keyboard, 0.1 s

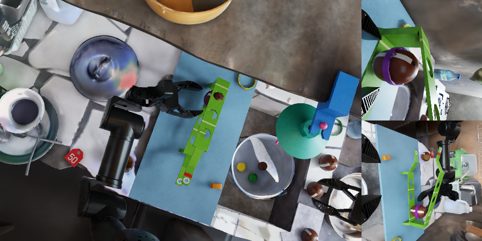R 506 924 -76, -82 44 37, 42 2 91, 48. L 202 1102 217, 96 28 1, 3 -5 -100, 72. Camera 1380, 12 98 13, 99 -12 0

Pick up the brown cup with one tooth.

R> x1 L> a2
